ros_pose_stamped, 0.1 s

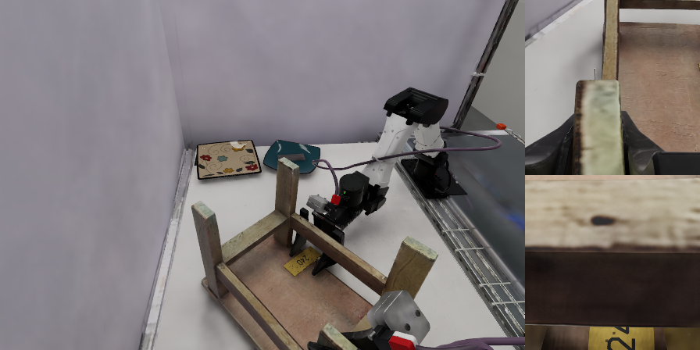R 459 25 36, 77 62 -16, 62 -78 -3, 67. L 496 295 226, 62 -78 -10, -78 -63 3, 19. Camera 583 472 644, -5 -79 -61, -100 6 0
right_pose: {position: {x: 0.4587, y: 0.0253, z: 0.0356}, orientation: {x: -0.722, y: -0.242, z: -0.608, w: 0.226}}
right_gripper: {position: 0.0668}
left_pose: {position: {x: 0.4960, y: 0.2947, z: 0.2257}, orientation: {x: 0.672, y: -0.312, z: 0.601, w: 0.298}}
left_gripper: {position: 0.0188}

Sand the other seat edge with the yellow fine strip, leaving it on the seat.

right_pose: {position: {x: 0.4491, y: 0.0175, z: 0.0515}, orientation: {x: -0.706, y: -0.241, z: -0.624, w: 0.233}}
right_gripper: {position: 0.0676}
left_pose: {position: {x: 0.4963, y: 0.2943, z: 0.2233}, orientation: {x: 0.682, y: -0.301, z: 0.596, w: 0.297}}
left_gripper: {position: 0.0000}
